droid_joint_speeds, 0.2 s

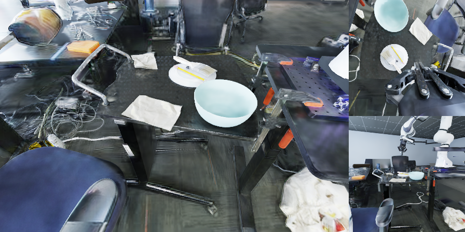R joints -78 -3 62 -141 28 142 26, 482 -101 275, 15 21 -97, 89 40 22, 7. Camera 429 465 360, 10 -71 -70, -99 -14 0

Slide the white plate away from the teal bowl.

[0.77, 0.79, -0.84, 0.02, -0.55, 0.31, 0.80, 0.92]
